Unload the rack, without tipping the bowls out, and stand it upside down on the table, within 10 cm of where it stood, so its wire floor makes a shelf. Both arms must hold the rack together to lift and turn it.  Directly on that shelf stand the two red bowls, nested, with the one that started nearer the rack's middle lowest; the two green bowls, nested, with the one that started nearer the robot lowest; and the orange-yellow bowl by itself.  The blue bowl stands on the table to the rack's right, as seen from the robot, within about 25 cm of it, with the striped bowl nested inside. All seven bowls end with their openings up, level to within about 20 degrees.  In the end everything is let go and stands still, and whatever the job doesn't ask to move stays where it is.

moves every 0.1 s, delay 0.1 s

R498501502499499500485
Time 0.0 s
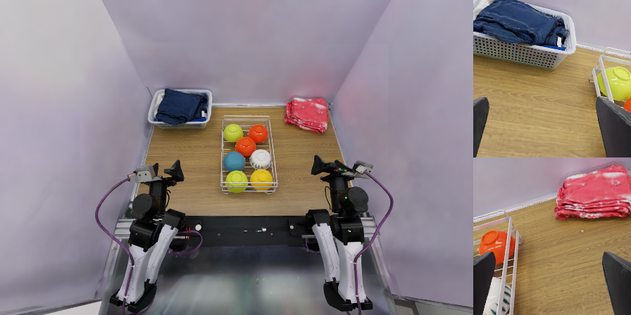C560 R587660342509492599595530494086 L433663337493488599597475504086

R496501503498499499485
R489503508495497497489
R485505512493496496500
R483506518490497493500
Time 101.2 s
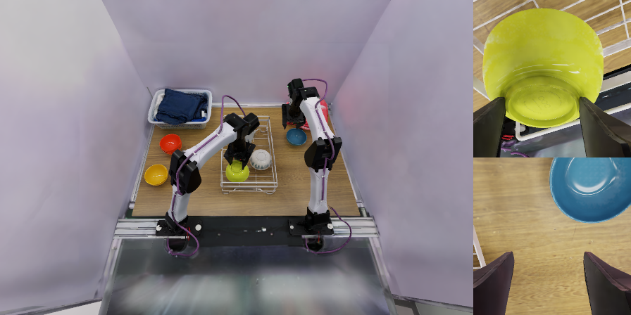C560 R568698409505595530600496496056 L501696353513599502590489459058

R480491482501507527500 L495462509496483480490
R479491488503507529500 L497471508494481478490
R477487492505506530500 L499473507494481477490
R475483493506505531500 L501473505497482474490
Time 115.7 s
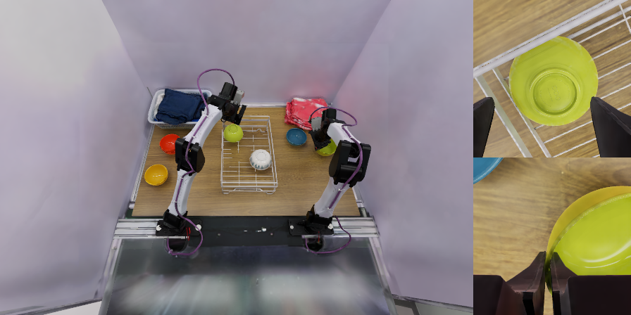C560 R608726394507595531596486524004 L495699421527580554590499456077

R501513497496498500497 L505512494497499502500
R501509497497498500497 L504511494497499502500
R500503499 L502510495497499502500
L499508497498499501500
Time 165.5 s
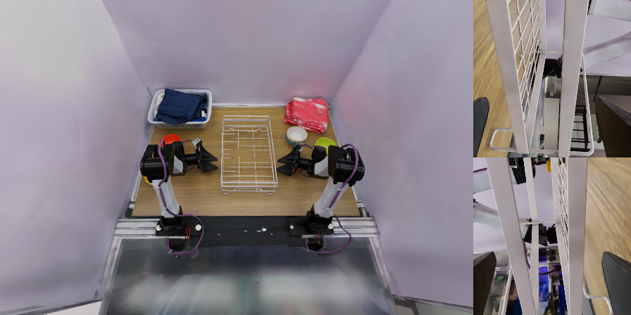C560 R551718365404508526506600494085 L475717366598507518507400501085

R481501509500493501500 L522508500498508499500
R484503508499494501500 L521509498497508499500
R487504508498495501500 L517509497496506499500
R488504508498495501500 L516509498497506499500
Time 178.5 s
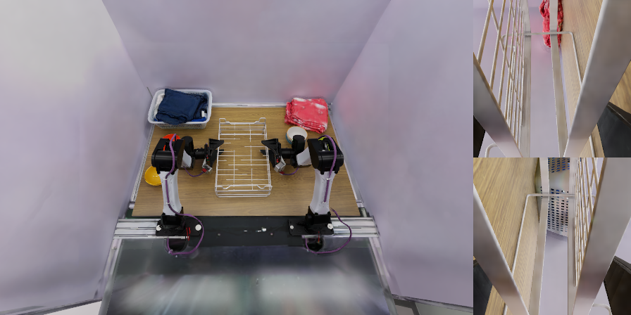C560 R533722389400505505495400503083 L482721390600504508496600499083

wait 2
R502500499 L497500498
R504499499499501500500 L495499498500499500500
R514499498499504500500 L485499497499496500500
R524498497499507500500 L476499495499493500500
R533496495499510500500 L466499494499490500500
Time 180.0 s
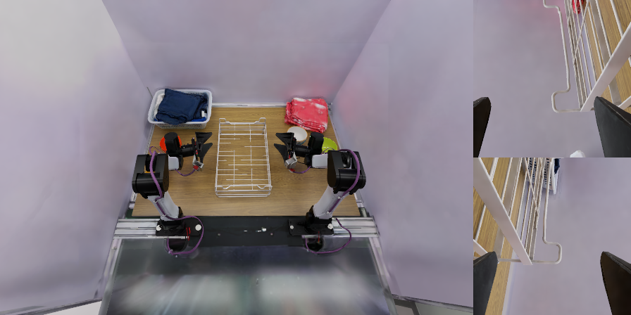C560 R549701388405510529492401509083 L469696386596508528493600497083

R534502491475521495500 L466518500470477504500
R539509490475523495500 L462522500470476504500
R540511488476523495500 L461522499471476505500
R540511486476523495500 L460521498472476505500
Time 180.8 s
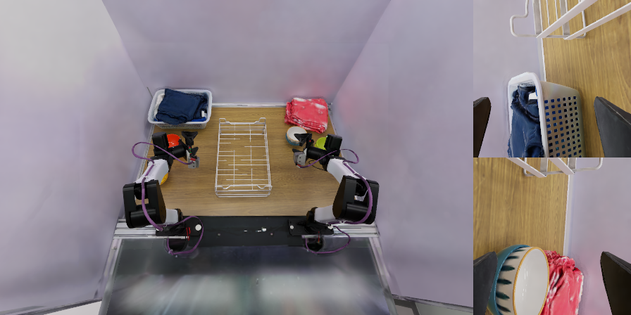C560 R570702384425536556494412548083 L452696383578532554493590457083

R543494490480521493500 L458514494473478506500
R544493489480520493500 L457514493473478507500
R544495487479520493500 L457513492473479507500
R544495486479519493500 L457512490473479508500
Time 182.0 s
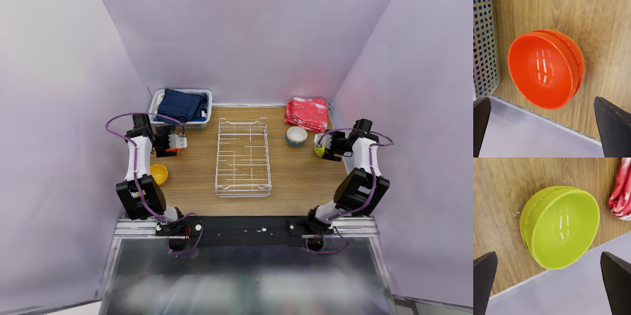C560 R612702378471583547515455588083 L420695380536580548507549413083

R519508487483506496500 L475525491479491506500
R510512492486503497500 L481530495482493505500
R508513499487501496500 L483531501484495505500
R507511502490500496500 L486529504487496504500
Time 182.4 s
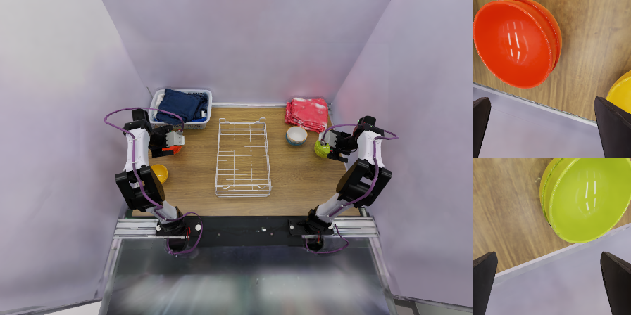C560 R620706376477591534519470593083 L414699378528589536510534407083

R504507503493500497500 L490524505490497504500
R500503504496499497500 L493518506493497503500
R497500505497499498500 L494516506494498503500
R497500506498498498500 L496516507494498502500
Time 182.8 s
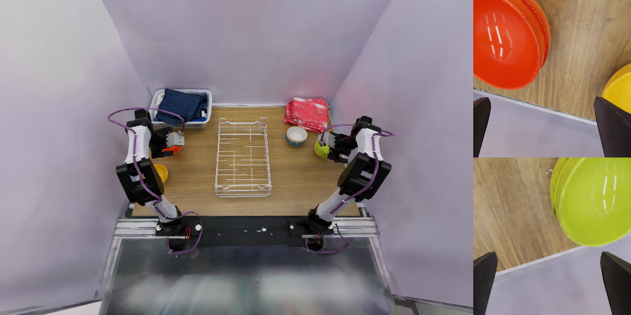C560 R622711376479594526519478596083 L411704379524593529511527404083

R497500507 L496517508495499502500
R498500507498498499500 L496517507495499502500
R498498507 L496515506496498502500
R498496507 L496512506497498501500
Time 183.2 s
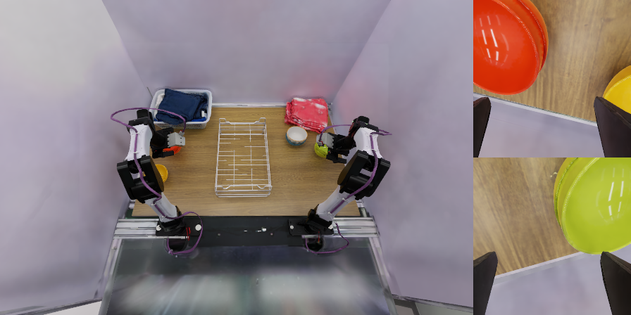C560 R622714377480595523518481597083 L411707379523594526510524403083

R497493505 L497511506497498501500
R497491504 L497510506497498501500
R497491505 L497510506497498501500
R497493503 L497509506
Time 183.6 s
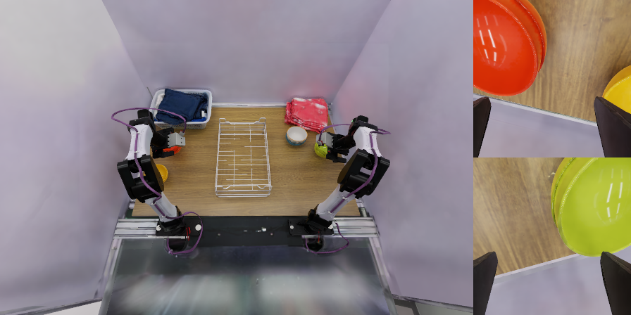C560 R622714377480595523517481597083 L411707380523594525511523403083

R497495501 L497508505
R498498498 L498505504
R499499498 L498501503
L499498502
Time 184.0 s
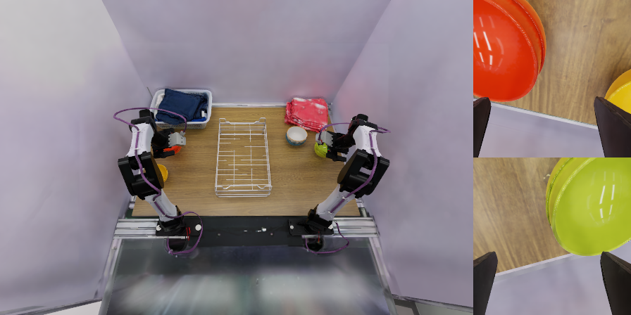C560 R621713378480595523516480597083 L411710381522595523512521403083

hold
hold
hold
hold
R499504502501501499462 L502505501500501500462
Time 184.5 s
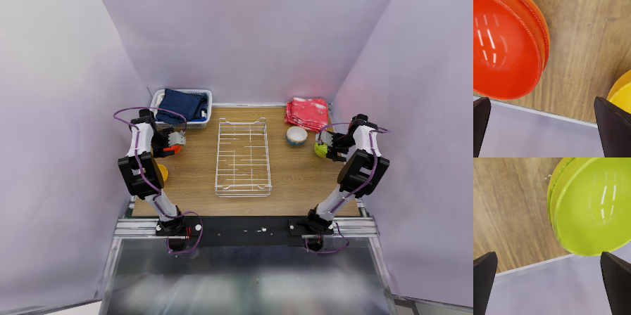C560 R621713378480595522516481597083 L410709381521595524512521403083

R499509504501501499462 L503510503500501500462
R498519507501500499473 L505520505500501500474
R496527508 L507528505
R496529505 L506530502
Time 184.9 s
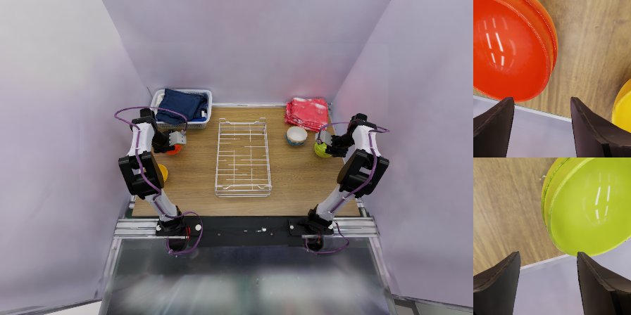C560 R621713379481595524516479596045 L411711383521594525511524403046

R496531504 L505528501
R497530504 L504523501
R497529503 L504521500
R497527502 L504521498
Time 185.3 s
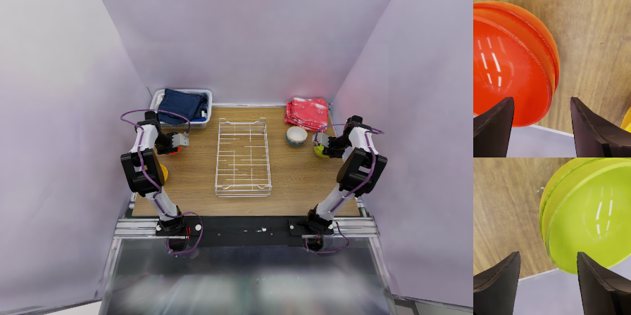C560 R620718381481595524516479596045 L413717385521594525511523403046

R497525501 L503520497
R498522500 L502516495
R498522499 L502516495
R497523499 L503516495
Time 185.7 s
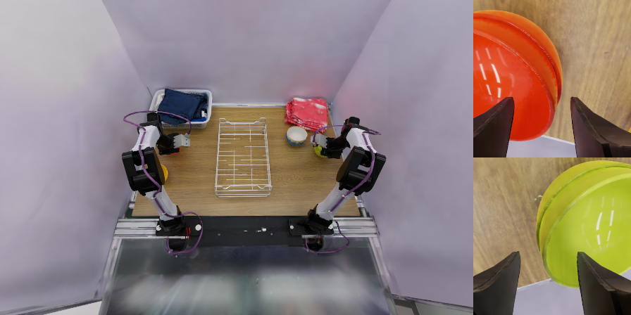C560 R619721382481595525516478596045 L413719386521594526511524404046

R496524499 L504519495
R496523498497500501500 L504517494497500499500
R497520497497501501500 L503515493497499499500
R498517496 L502511493
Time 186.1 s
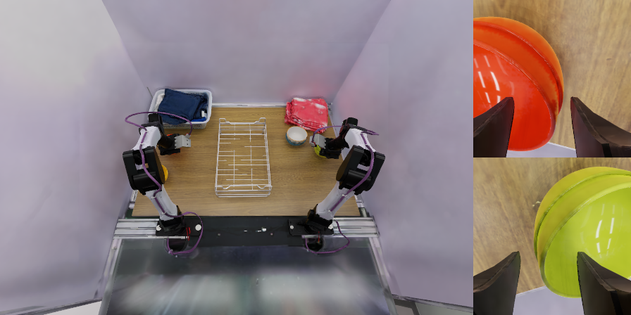C560 R619723383481595525516478596045 L414722387521594526511524404046

R498516495 L502510493
R498516495 L502510492497500499500
R498516495 L502510491497500499500
R498514496 L502509492497500499500
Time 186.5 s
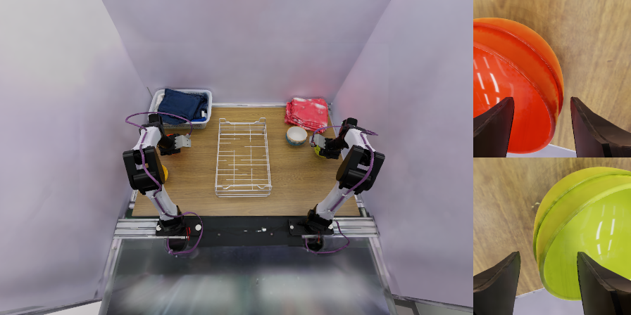C560 R619725383482595525517478596045 L414722387521594526511524404046

R499509498 L501505495
R500503500
hold
hold
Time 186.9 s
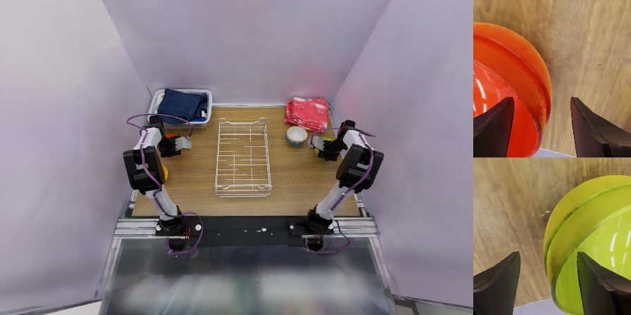C560 R618728382481596523517481597045 L414724385522595524512522403046

hold
hold
hold
R500499499500500500460 L501500500500500500460
R500499499500499500460 L501500500500500500460
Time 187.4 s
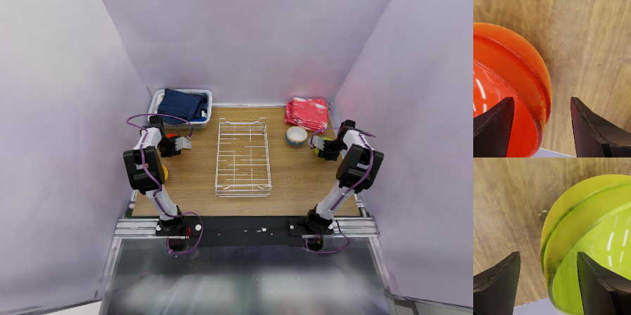C560 R618728382481595523517480596039 L414724385522595524512522403039

R500499499500499500468 L501500500500500500468
R499499499500499500489 L500499501500501500490
R500498500500499500490 L500499501501500500490
R500499500500500500490 L500499501501500500490
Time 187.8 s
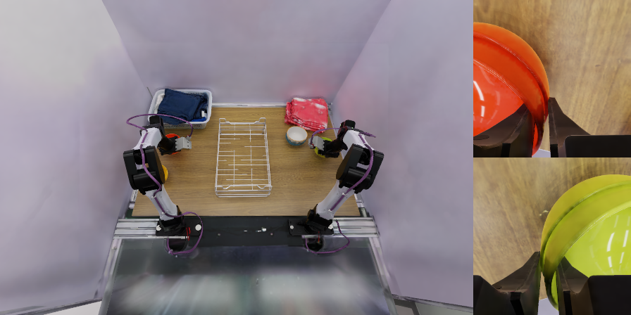C560 R618728382481596523517480597012 L414724385522595523512521403011

R500499500
R500499500
R500499500
hold
R499496500 L500498501
R500494500 L500496501
R499486500 L500491501
R499479500 L500486501
R494466498 L502477501
R491453500 L504467501
R482439501505500499490 L509454503
R475428501507500498490 L514443506
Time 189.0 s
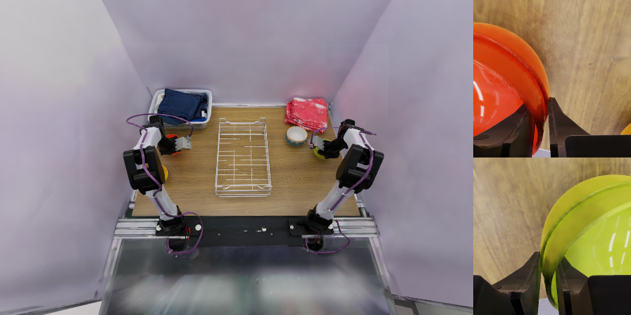C560 R616724379479596517517486598012 L415723384522595521512519402011

R466424496507501498490 L521435506504500501490
R460426492506501498490 L526430503503500501490
R459440489504502499490 L528434500
R461452487503503499490 L528440497
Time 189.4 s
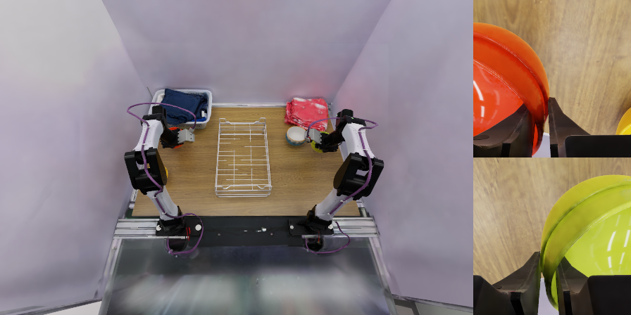C560 R605707378480596520513482598012 L422709387523595522510520403011

R467462488503504500490 L525450494501497501490
R466469489503504499490 L526457494501497501490
R464472491505503499490 L528461496502497502490
R462475492506502499490 L529464498503497502490
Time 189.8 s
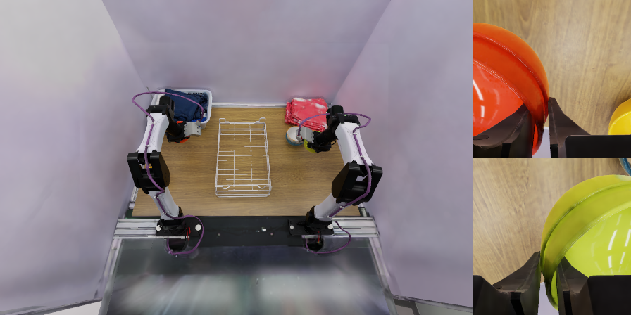C560 R592700373479596517512485598011 L431699387524595521509519402011

R461480490506502500490 L533470499503497502490
R461486488505503500490 L534474501503497501490
R461491486503503500490 L535478502503497501490
R460492487503503500490 L536481504503497501490
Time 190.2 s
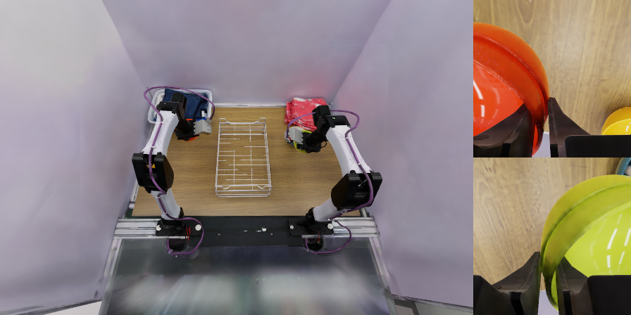C560 R579696369479596518509484598011 L443694387523595520507519402011

R460492490504504500490 L536485505503497501490
R460491490505504500490 L536489506502496502490
R459491492506504500490 L537490507502496502490
R459491493507504501490 L537489508503496501490
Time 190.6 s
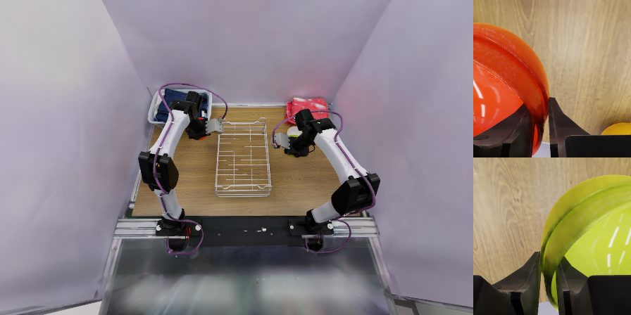C560 R565696362480597515505486599011 L456693387523595520506519402011

R459491495507505501490 L537488508503496501490
R459490495507505502490 L536487508503496501490
R458490496507505502490 L537487509504496501490
R456490498508505503490 L537488508504497501490
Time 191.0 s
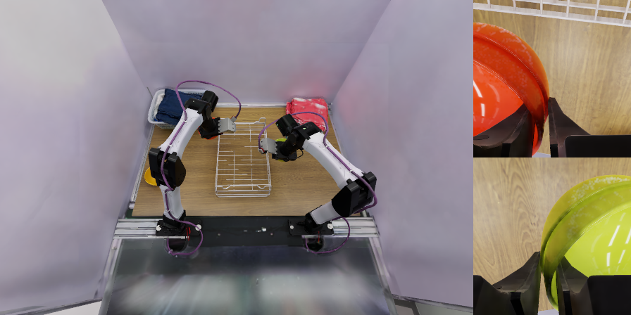C560 R551696357482597514503486599011 L470693388523595520506519402011

R454490500508504503490 L534490506503497501490
R451490502508504504490 L532491506503497501490
R451488505508504504490 L528492506503496501490
R453490506508505505490 L524495506503496501490
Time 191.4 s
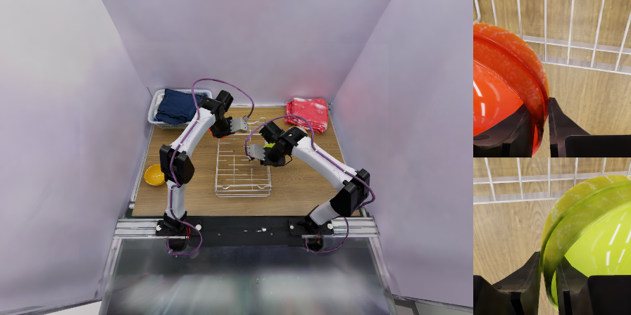C560 R537697350483598513500487599011 L484693389523595520505519402011

R458491508508505505490 L520496505503497501490
R464494509508505505490 L516497505503497501490
R474492512508505505490 L509494505504497501490
R478494514508504506490 L505495506504497501490
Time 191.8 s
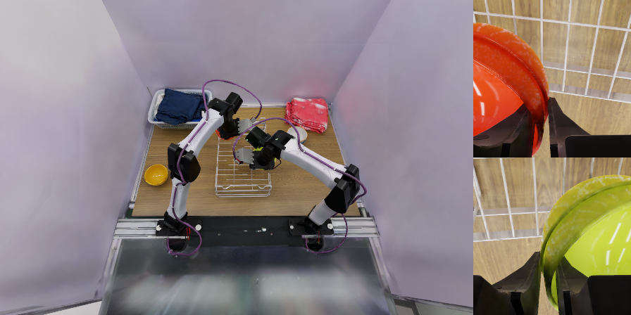C560 R528699347484598513500487599011 L490696389523596518506517402011

R481495515509504506490 L503496507505498500490
R481498514508503506490 L503498508505498500490
R483500513508503505490 L504499508505498500490
R487504512506503504490 L503499507505498500490
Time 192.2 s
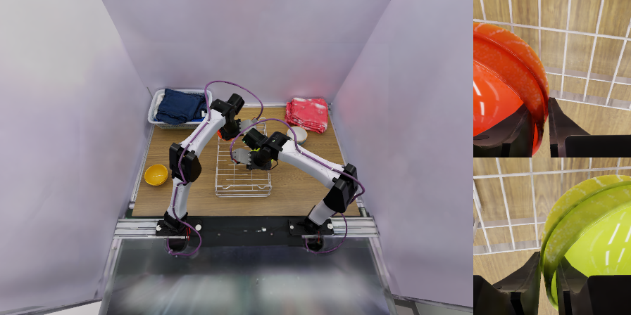C560 R526699348482597516501484599011 L491697389522596518506517402011

R490507511505503503490 L503499507505499500490
R492508511505502502490 L501500507505499500490
R492507510505502502490 L500498507505499500490
R492505511505502503490 L499498505504499500490
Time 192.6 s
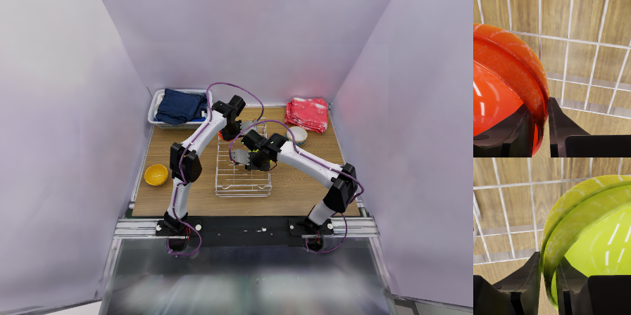C560 R525701348482597516502484599011 L492699390522596519506518402011

R492504511505502503490 L499499504504499501490
R492502511505502503490 L499498504503499501490
R492500510505502503490 L498498504503499501490
R493500510505502503490 L498498504503499501490
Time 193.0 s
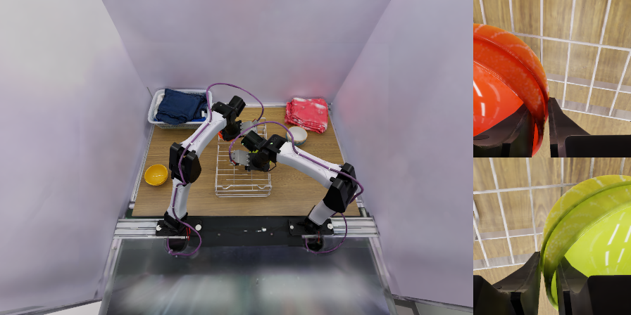C560 R525702348481597516502484599011 L492699390522595520506519402011

R493500509505502502490 L498498504503499501490
R494500508504502502490 L498498504503499501490
R496499506503501501490 L499498504
R497500504 L499498503
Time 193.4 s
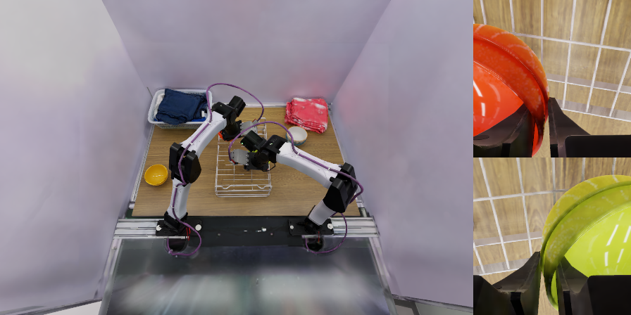C560 R524702350480596519503481598011 L492699390522595521506520402011

R499500502 L499498502
L499498501
L499498500
L498498500
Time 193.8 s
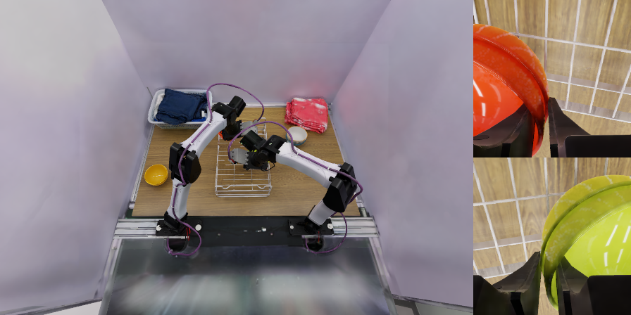C560 R523702351480596521504479598011 L492700390522595522507521403011

L499498500
L499498500
L500498500
L500498500
L500498500
L500498500
L500498500
R500499499500500500526 L500498500500500500526
R500499499500500500526 L500498500500500500526
R500499499500500500523 L500498500500500499524
L501498499
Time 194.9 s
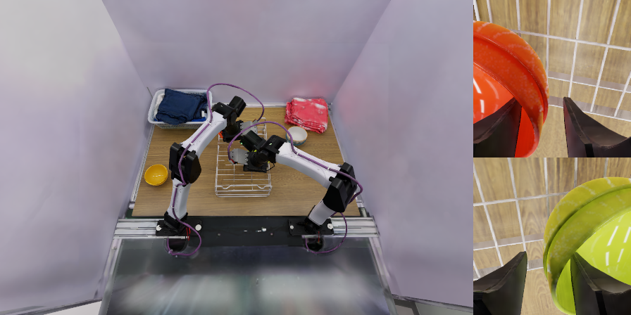C560 R523702351480596521504479598035 L492699391521595523507522403035

L502498499
L502498498
L502498498
L502498498
L502498499
L501496499
